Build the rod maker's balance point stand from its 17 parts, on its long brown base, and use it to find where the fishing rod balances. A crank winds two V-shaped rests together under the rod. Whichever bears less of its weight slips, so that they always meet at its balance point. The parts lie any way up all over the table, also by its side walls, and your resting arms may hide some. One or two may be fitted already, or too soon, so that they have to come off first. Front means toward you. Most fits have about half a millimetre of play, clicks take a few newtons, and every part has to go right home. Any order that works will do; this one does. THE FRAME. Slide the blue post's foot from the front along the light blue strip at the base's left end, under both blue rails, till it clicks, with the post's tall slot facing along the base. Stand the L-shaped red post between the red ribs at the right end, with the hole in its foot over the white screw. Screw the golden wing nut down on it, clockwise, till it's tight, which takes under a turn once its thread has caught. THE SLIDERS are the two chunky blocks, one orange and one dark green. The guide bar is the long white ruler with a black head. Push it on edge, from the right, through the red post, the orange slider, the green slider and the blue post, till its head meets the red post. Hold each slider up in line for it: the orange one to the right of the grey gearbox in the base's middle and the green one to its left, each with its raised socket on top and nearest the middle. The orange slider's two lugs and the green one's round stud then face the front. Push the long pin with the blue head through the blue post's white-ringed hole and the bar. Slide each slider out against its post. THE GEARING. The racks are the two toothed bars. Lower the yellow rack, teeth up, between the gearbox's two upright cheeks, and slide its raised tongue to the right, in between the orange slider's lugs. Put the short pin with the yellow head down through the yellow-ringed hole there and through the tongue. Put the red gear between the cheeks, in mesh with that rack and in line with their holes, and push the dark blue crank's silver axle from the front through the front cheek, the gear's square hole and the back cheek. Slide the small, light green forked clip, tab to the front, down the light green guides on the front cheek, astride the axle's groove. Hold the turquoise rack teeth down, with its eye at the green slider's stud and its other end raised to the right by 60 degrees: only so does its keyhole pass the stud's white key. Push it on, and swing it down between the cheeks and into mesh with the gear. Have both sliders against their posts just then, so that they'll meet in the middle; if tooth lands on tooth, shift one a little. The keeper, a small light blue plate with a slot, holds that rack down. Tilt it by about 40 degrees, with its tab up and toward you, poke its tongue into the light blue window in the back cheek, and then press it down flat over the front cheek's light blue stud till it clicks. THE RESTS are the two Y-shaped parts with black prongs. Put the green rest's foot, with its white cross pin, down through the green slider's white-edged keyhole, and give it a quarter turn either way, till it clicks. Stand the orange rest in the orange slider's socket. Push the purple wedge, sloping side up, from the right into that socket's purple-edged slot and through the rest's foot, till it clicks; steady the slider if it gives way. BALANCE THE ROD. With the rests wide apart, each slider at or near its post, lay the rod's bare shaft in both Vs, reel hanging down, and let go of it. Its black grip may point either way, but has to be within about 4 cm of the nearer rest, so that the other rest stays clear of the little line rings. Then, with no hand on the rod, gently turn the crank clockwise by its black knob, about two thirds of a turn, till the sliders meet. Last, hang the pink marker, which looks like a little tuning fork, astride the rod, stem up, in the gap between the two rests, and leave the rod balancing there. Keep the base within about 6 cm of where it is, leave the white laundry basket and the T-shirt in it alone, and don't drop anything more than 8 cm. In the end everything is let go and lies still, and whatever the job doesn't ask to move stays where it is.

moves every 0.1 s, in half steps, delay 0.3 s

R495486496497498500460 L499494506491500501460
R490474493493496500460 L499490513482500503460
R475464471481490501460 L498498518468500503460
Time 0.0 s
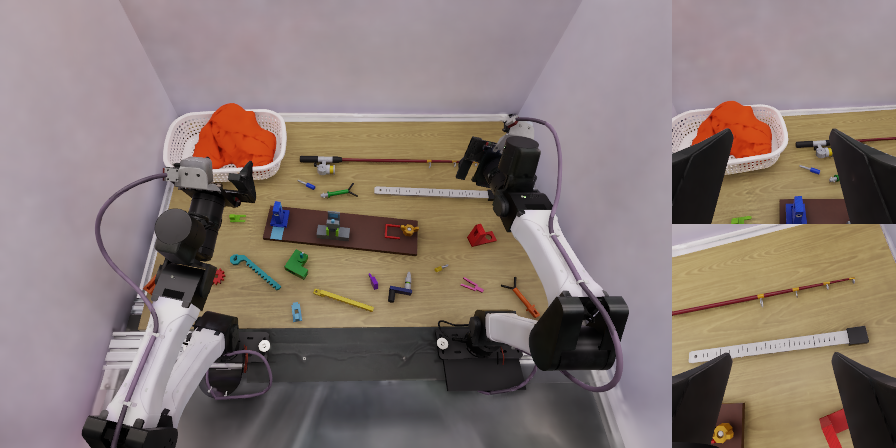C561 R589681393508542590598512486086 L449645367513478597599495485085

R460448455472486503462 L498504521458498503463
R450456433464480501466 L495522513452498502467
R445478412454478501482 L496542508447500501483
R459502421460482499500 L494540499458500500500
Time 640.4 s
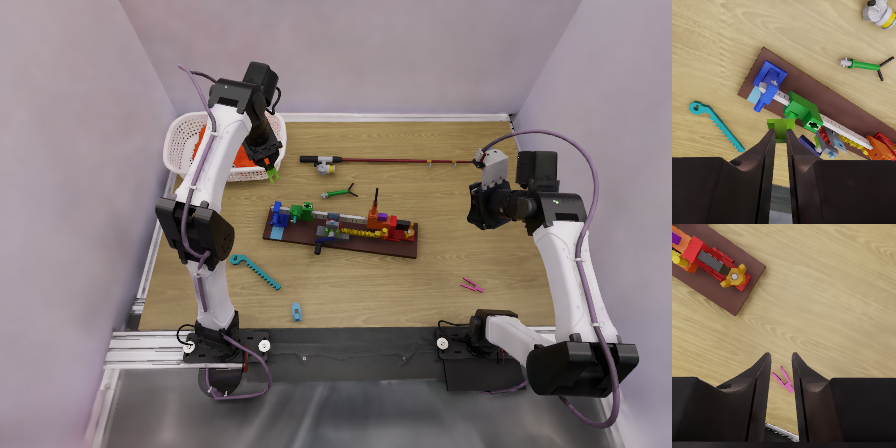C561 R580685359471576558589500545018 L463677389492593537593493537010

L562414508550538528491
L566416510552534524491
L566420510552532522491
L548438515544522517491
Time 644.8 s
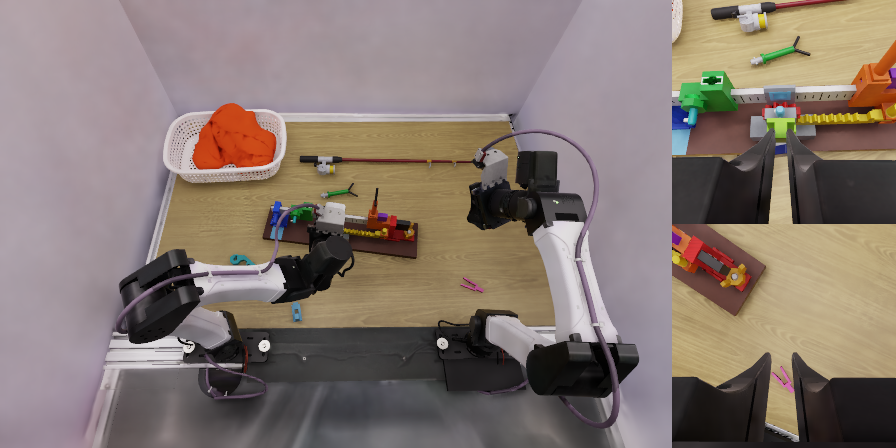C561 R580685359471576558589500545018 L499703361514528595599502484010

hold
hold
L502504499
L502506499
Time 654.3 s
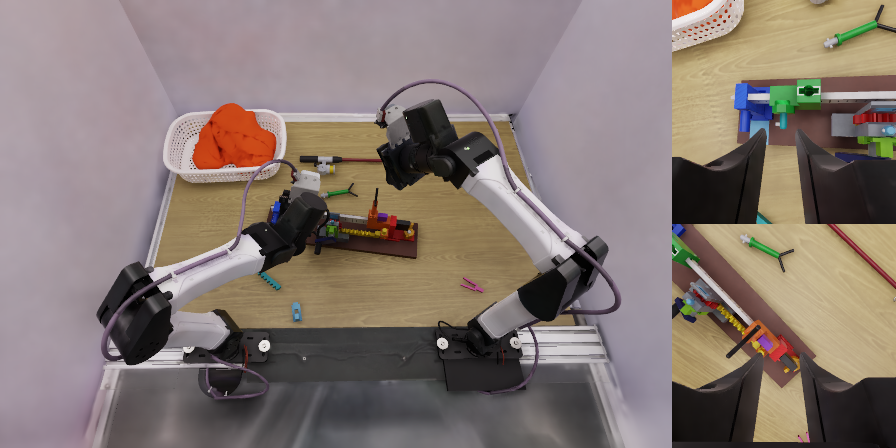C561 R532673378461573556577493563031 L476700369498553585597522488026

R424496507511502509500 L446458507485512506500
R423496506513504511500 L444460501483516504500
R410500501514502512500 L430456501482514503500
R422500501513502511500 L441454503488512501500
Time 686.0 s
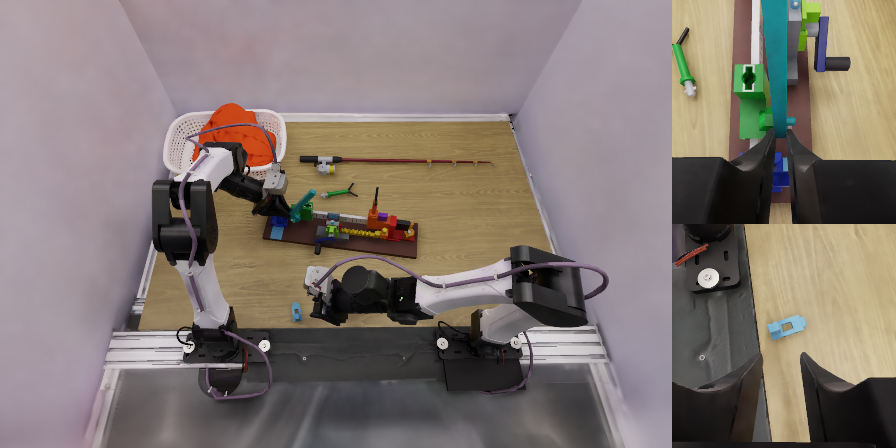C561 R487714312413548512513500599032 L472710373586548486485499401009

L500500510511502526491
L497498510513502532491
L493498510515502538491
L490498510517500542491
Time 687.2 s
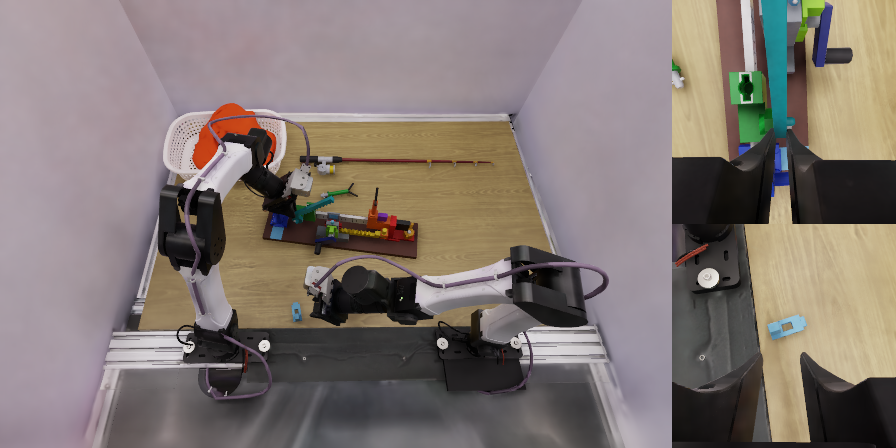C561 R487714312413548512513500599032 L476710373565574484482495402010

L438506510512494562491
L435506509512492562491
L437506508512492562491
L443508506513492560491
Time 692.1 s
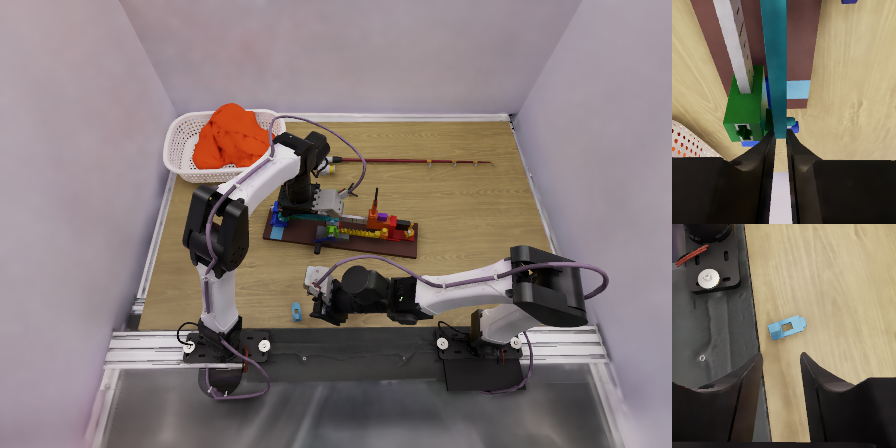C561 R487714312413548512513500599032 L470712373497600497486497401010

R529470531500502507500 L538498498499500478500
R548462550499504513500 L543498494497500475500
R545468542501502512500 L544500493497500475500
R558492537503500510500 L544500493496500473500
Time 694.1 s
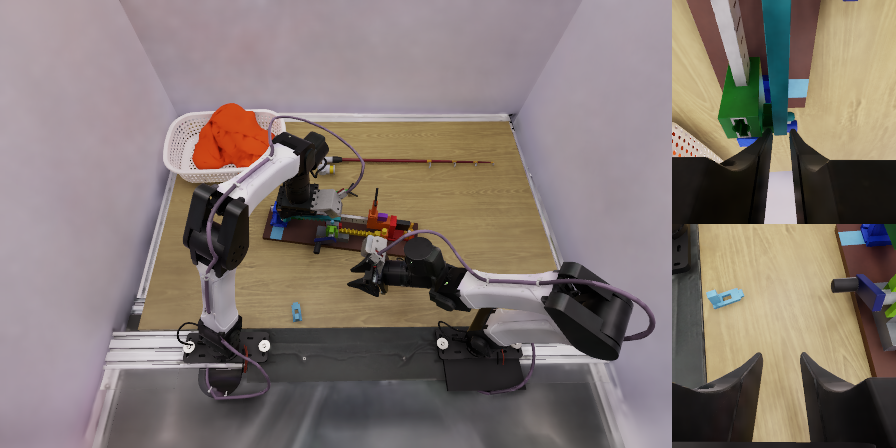C561 R510713330407531519520500598032 L469712373497600496487495401016

L522428479510492510500
L527422459515482514500
L522420445517472517500
L502432447517468520500
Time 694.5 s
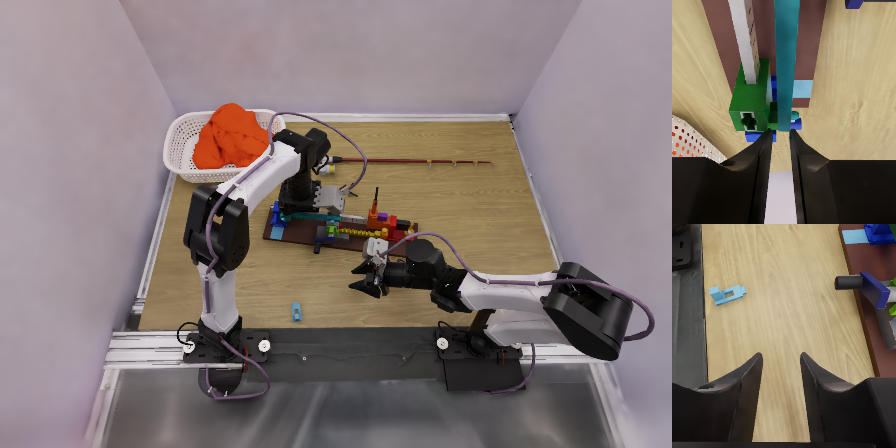C561 R510713330406530518519500598032 L473708374500600499488499401016

L493436449521458519500
L491438450524452517500
L492440447526446513500
L493440446529442509500
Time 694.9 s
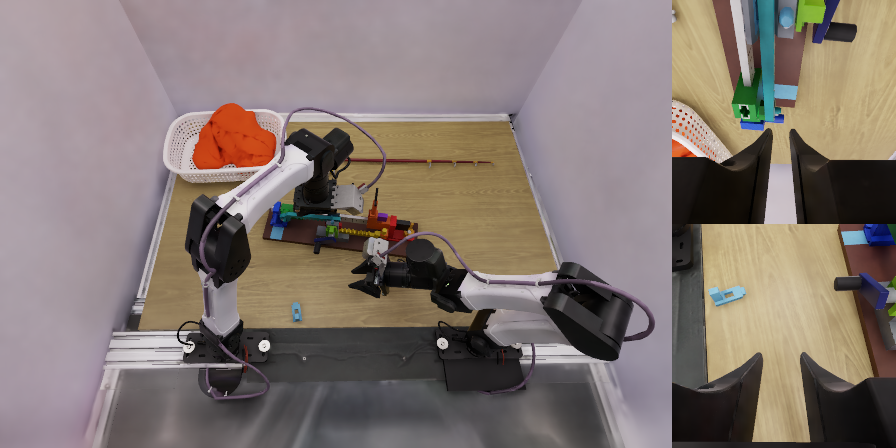C561 R510713330406530518519500598032 L482698366499600507496507400016

L490444451528440505500
L486448456530436504500
L484454460527436500500
L485458462528436497500
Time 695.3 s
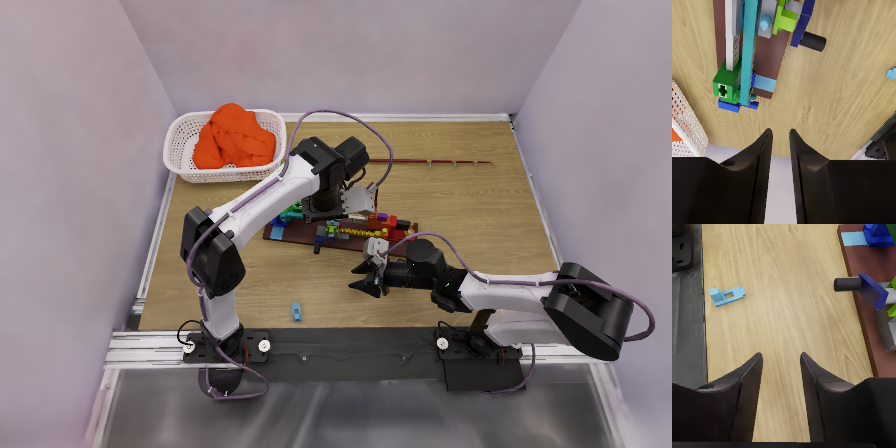C561 R510713330406530518519500598032 L486691358498599515515515402016

L484464464525436494500
L483468466525436494500
L481474467524438493500
L479482471521438492500
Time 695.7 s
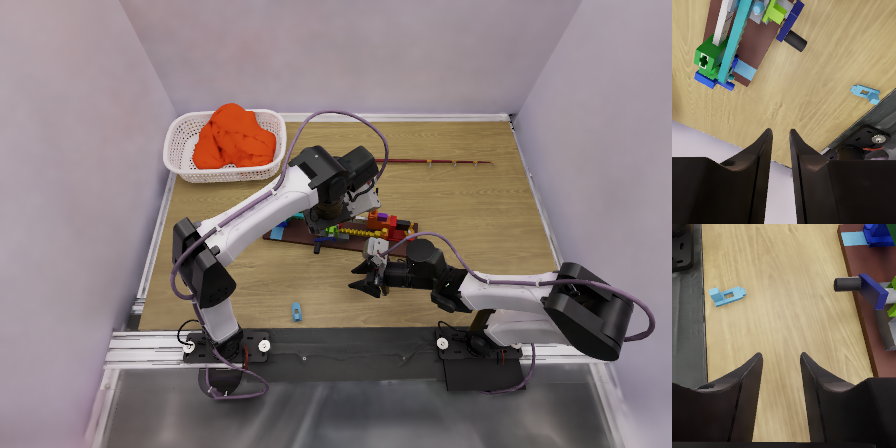C561 R510713330406530518519500598032 L490685349500597525543522413016

L477488472520438493500
L477494475519436492500
L478498476517436493500
L478502476517436493500
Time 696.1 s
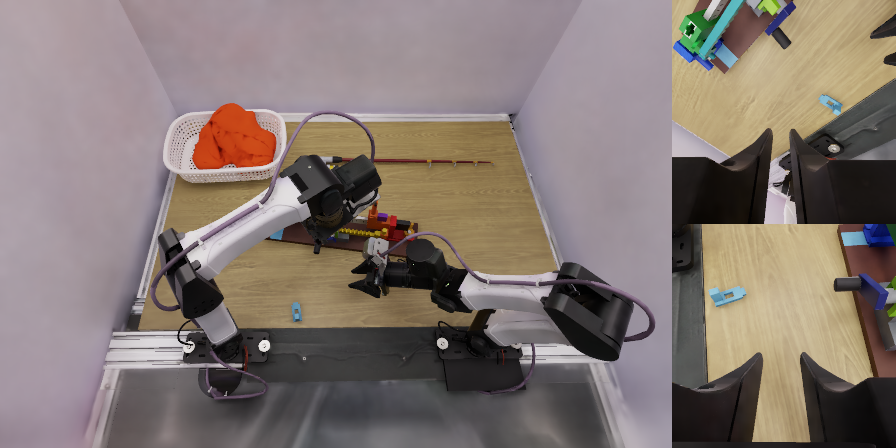C561 R510713330406530518519500598032 L492681342503595531564522426016

L479502478517436490500
L479506481517436490500
L477508482517436490500
L480512485517436490500
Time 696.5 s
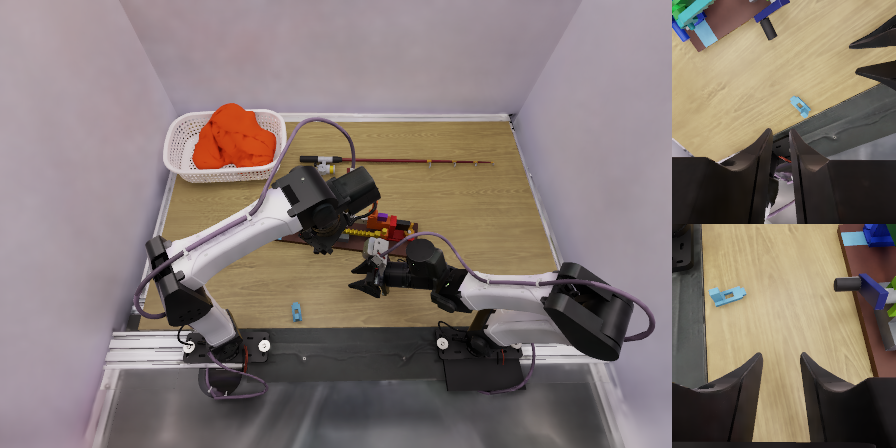C561 R510713330406530518519500598032 L493679336505594535582516446016

L480518485517436490500
L481522487517436490500
L481528487517436490500
L481532487520434490500
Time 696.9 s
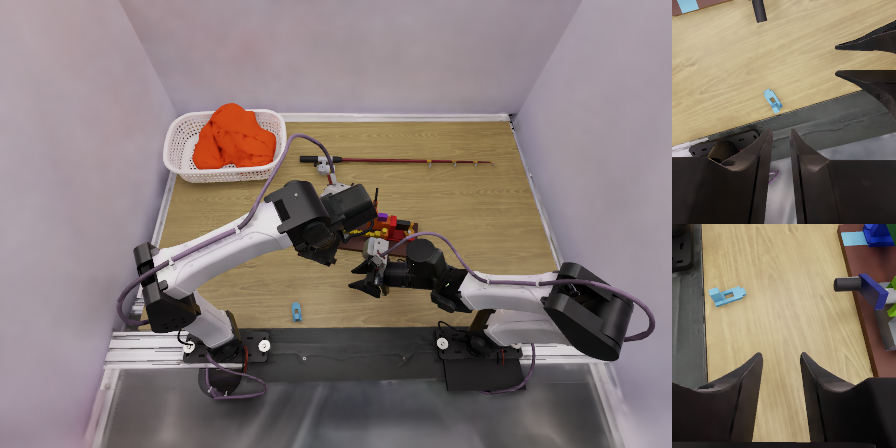C561 R510713330406530518519500598032 L494679329506592538595507469016

L478544483523434491500
L476554480527434493500
L471566484532444497500
L467572489537452501500
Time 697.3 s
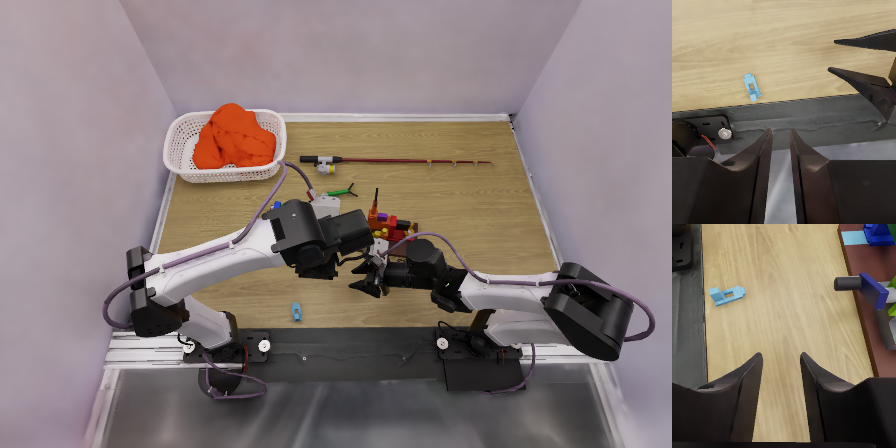C561 R510713330406530518519500598032 L493684320503592540600498498016

L467574494538458502500
L465572503543470506500
L463572509545482507500
L460572513547490511500
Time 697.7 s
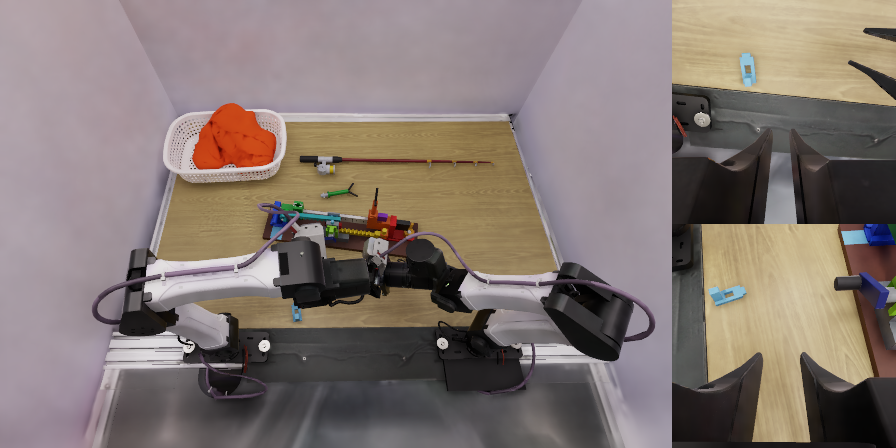C561 R510713330407530518519500598032 L490696311495589545598497517016

L469550522541494510500
L474542529540498508500
L476538535536500509500
L468544535535504514500
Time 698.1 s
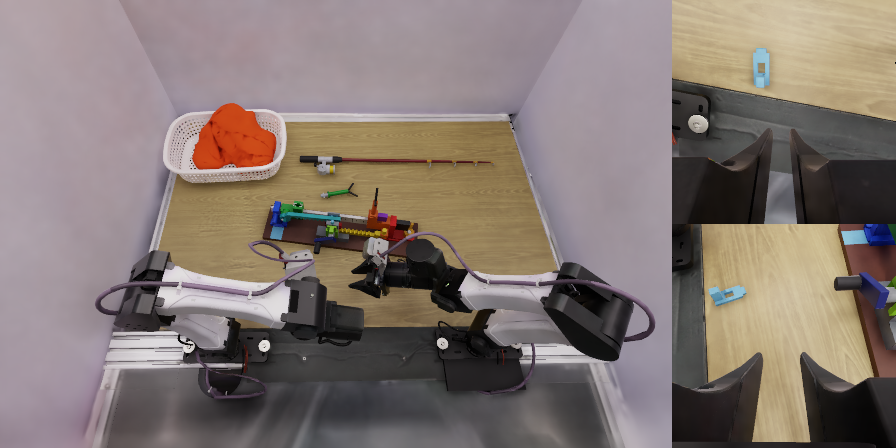C561 R510713330407530518519500598032 L485708306490584554598498521016

L472538533533506516500
L477530533532508514500
L480520534529506514500
L481516536528506512500
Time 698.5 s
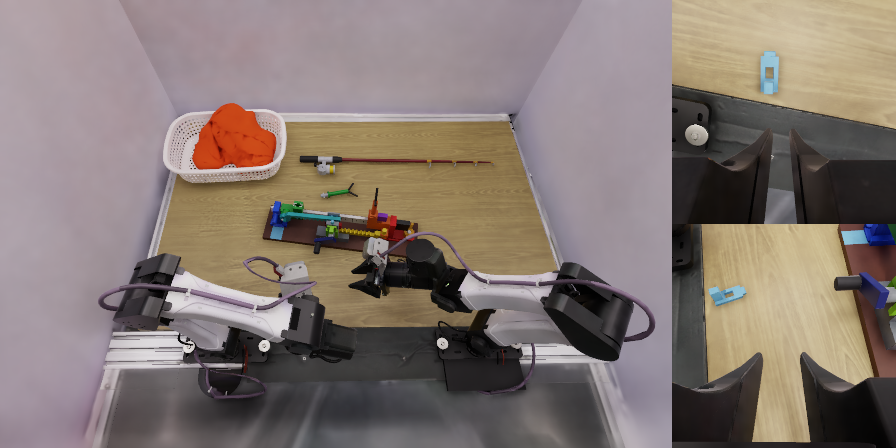C561 R510713330407530518519500598032 L483713306489581558597497522016

L479512537526506513500
L477514536526506513500
L477514536526506516500
L477514536526506516500
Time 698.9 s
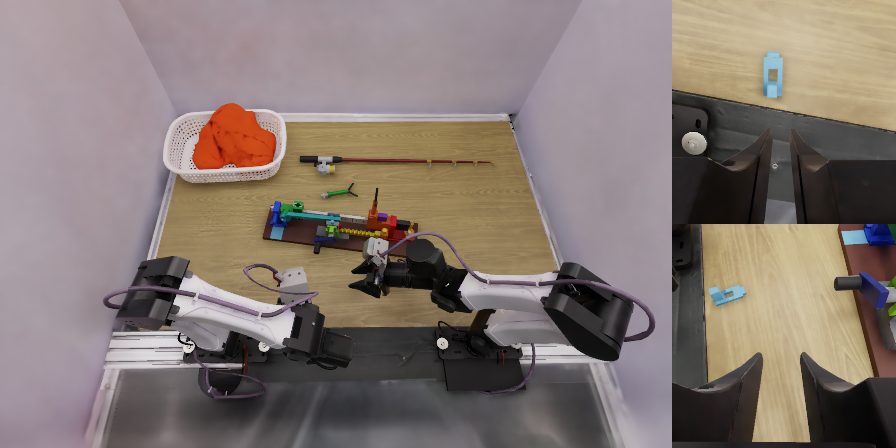C561 R510713330407530518519500598032 L481718306490579560598497521016

L479512537525506514500
L479506537525506514500
L481500536525506514500
L483496534525506514500
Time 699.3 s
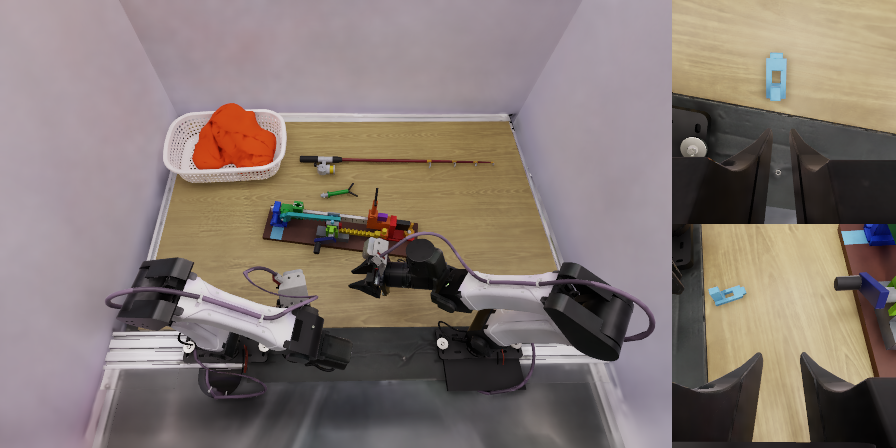C561 R510713330407530518519500598032 L480720306489578561598498521016

L481496536525506514500
L481496536525506514500
L483494534524506513500
L485492528519504509500
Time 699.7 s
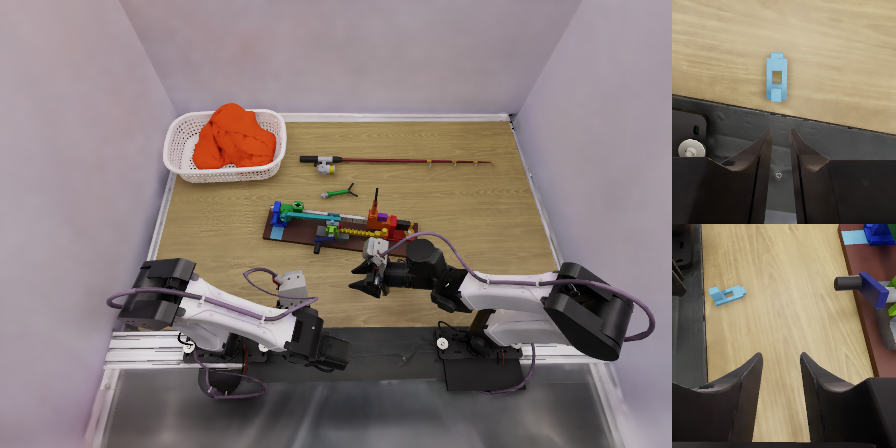C561 R510713330407530518519500598032 L480721306489578562598498520016

L491490521515504507500
L492490516511502505500
L494494509507502503500
L498496504
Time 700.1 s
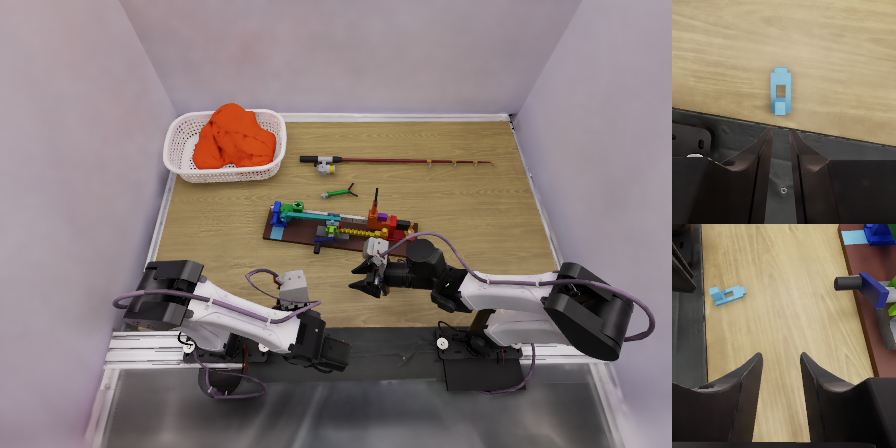C561 R510713330407530518519500598032 L479721309487573567598501519016

hold
hold
hold
hold
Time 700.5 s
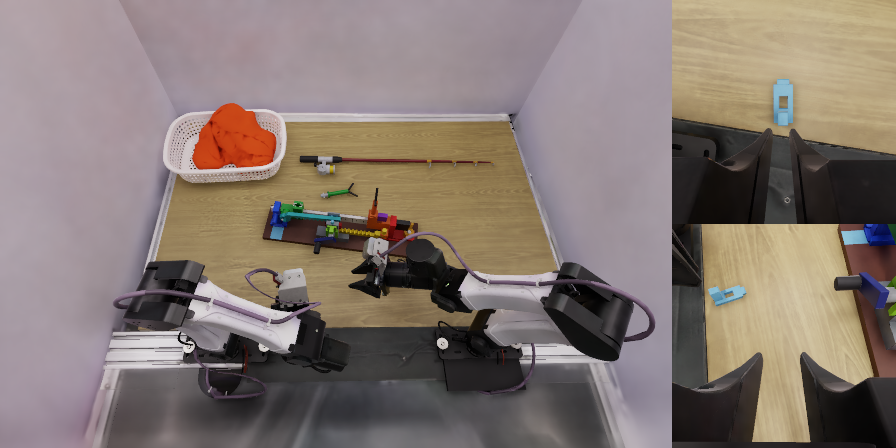C561 R510713330407530518519500598032 L478721311486570570598501518016

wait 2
L501516504497500500511
L500530510497498500511
L501532509496498498509
L507532510
L513530511
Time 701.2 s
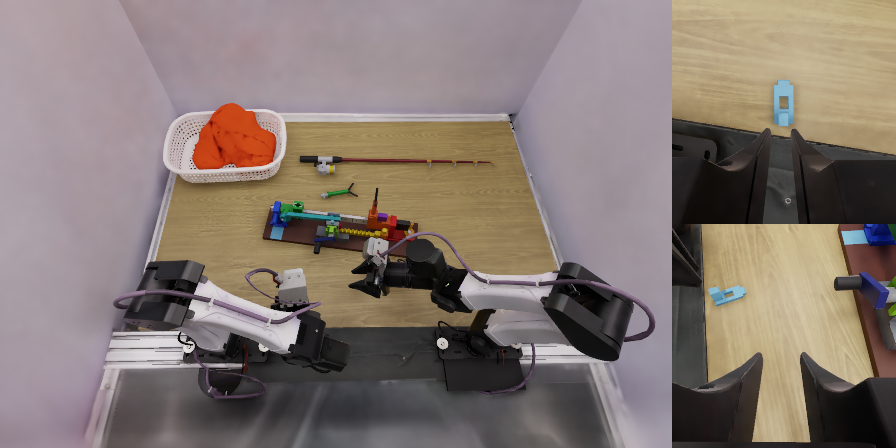C561 R510713330407530518519500598032 L477722311486570570598502517025

L513530511
L510528510
L513522508
L511520509
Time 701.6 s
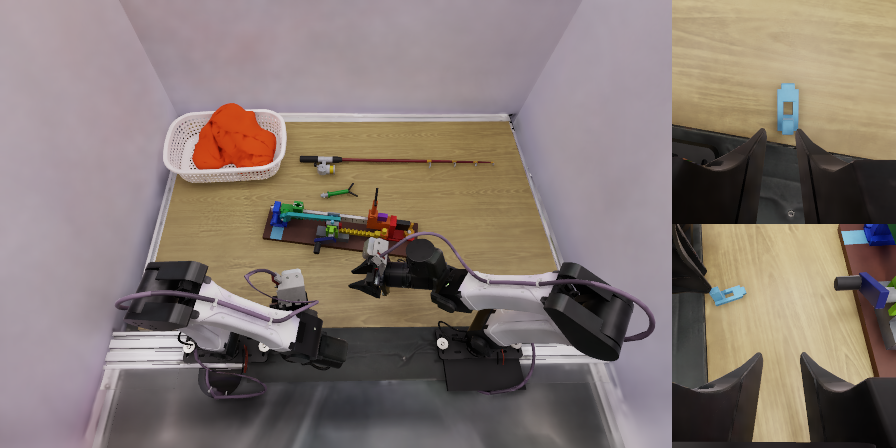C561 R510713330407530518519500598032 L476726312485570569598502519026

L511520509
L510522510
L510516510
L510510507
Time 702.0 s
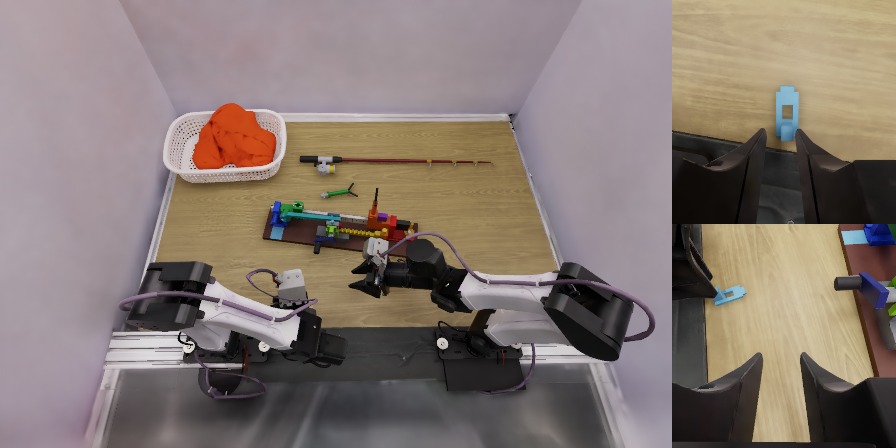C561 R510713330407530518519500598032 L476728313486571569598502519026

L512506506
L509504506
L509504506
L507504507
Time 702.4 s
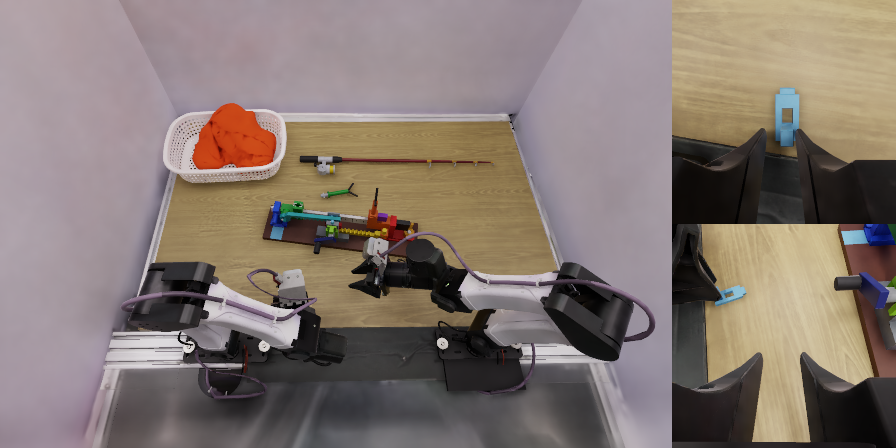C561 R510713330407530518519500598032 L477730313486571569598502519026

L506504505
L505504504
hold
hold
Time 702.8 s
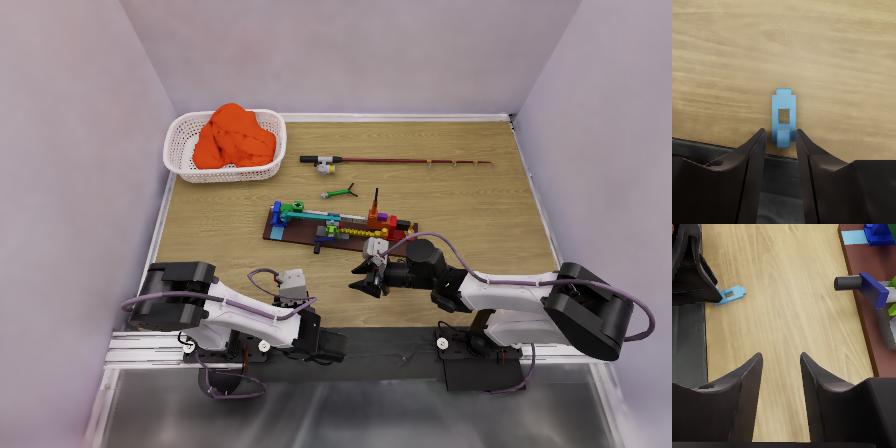C561 R510713330407530518519500598032 L477730314486571569598501518026

hold
hold
hold
L497498502
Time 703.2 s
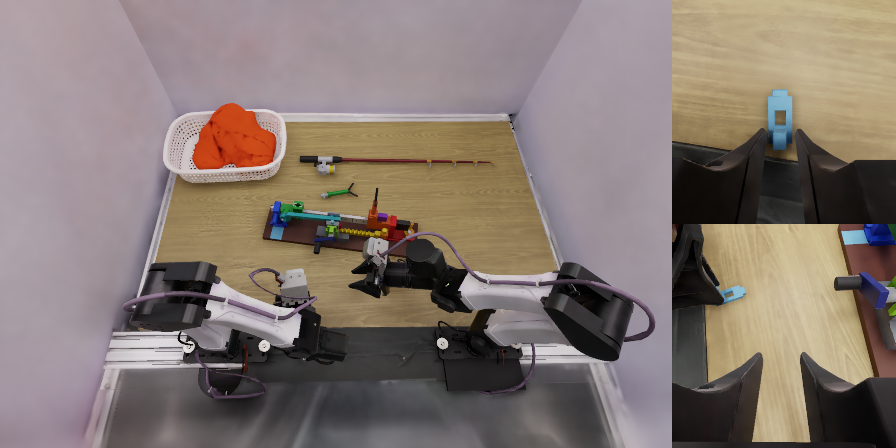C561 R510713330407530518519500598032 L478731314487571569598501518026

L497496502
L497496502
L498496501
hold
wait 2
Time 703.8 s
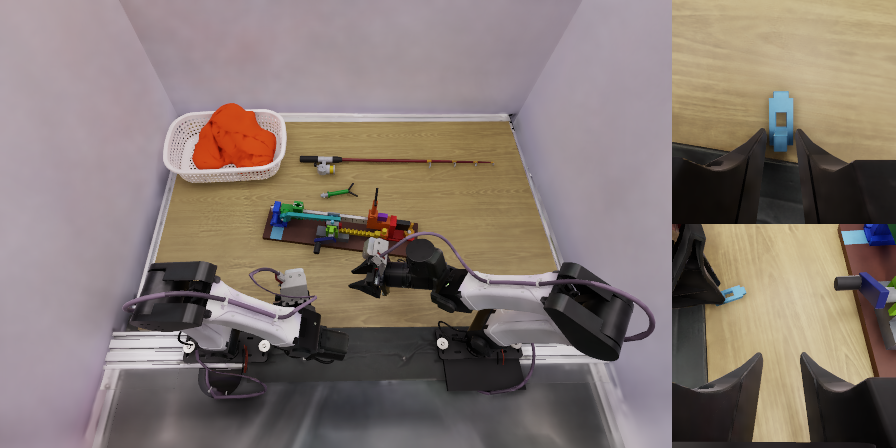C561 R510713330407530518519500598032 L478731314487571569598501518026

hold
hold
hold
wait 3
L497500500501500502473
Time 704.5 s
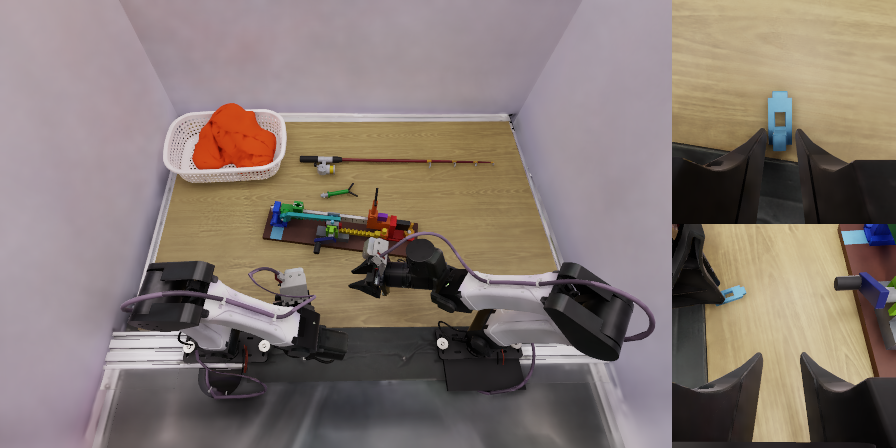C561 R510713330407530518519500598032 L478730314487571569598500518026

L497500500501500502473
L497500500501500502484
L497500500500500500491
L499500498500500500491
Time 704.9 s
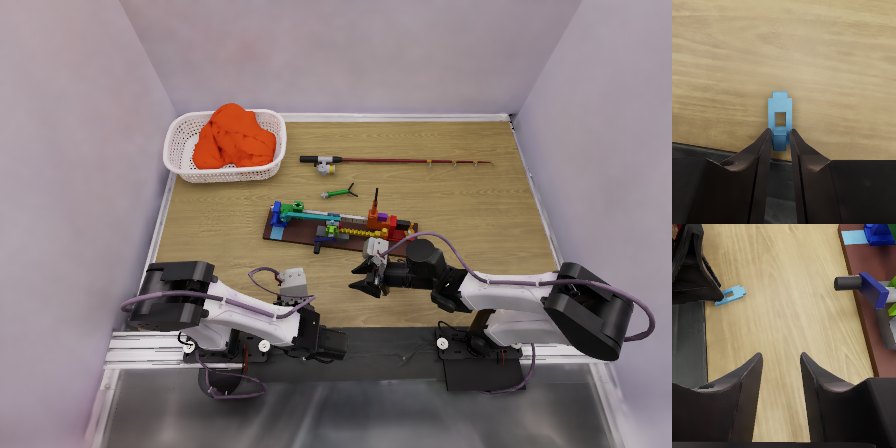C561 R510713330407530518519500598032 L478730314487571569598501518010

L499500498500500500491
hold
hold
hold
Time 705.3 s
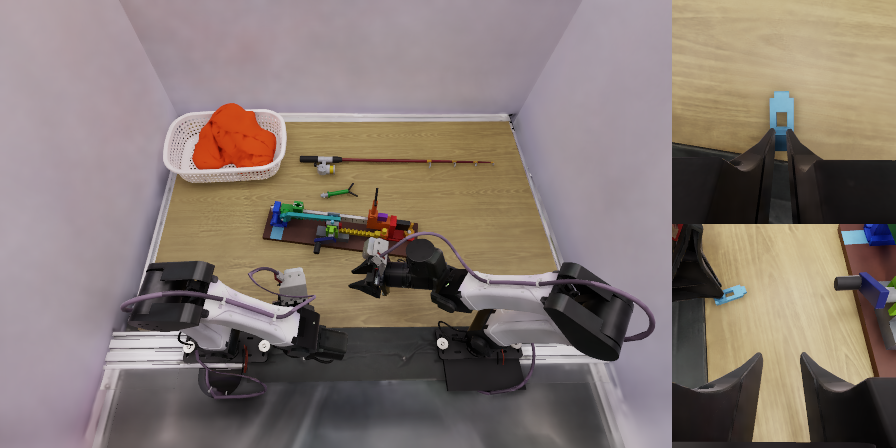C561 R510713330407530518519500598032 L477730314487571569598501518010

hold
L502492499
L502484499
L502478499
L504472499
L512476499
L514480500
L516486498
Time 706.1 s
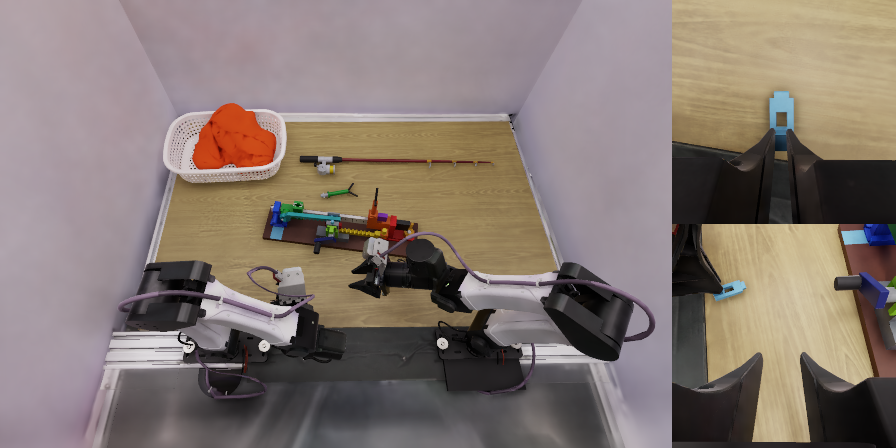C561 R510713330407530518519500598032 L475729315485571569598503518010

L515490497
L516490498
L518490497500500493491
L516492498
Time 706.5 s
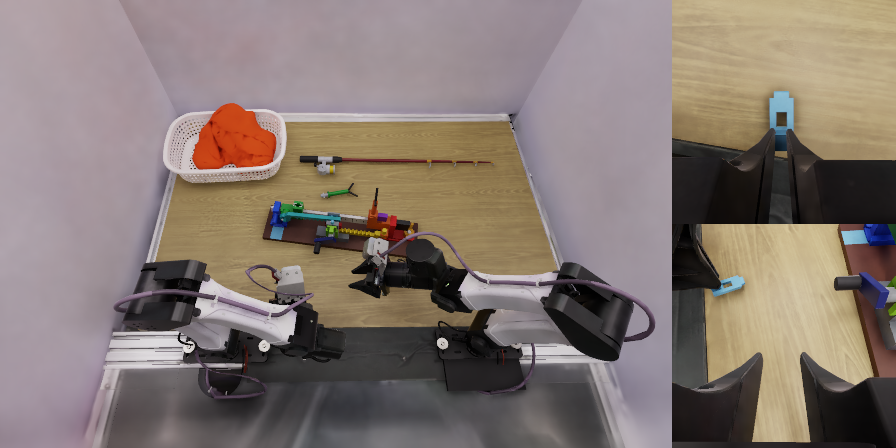C561 R510713330407530518519500598032 L475727315485570569598504518010

L509496499
L504498499
hold
hold
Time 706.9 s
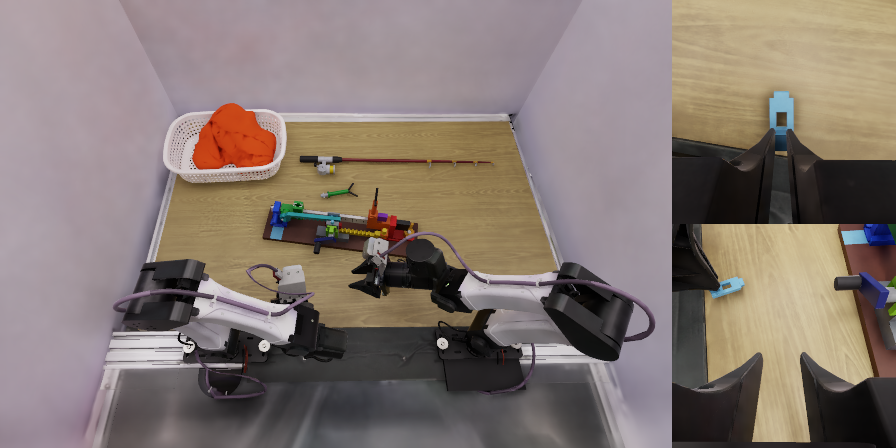C561 R510713330407530518519500598032 L477726314486571569598502518010

hold
R498484504500500500468
R493468507500500500468
R483434524499502496479
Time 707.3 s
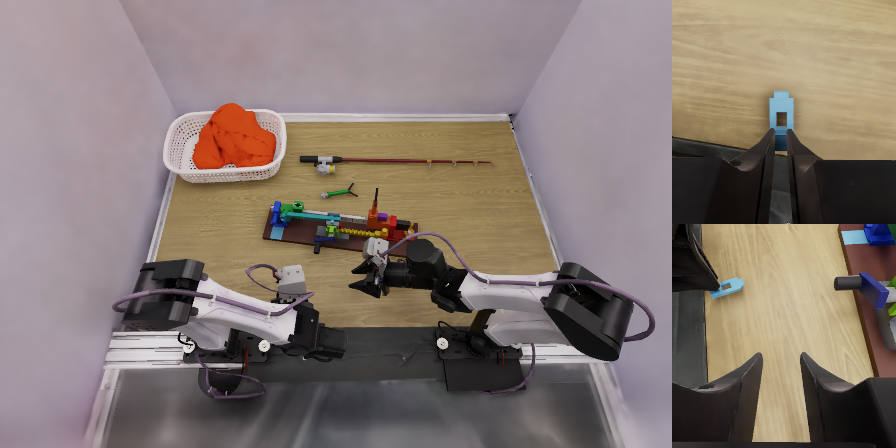C561 R510713330407530518519500598032 L477726314487571569598501518010

R469400539500504493500
R465380557498508487500
R472386564494510477500
R482414579489514464500
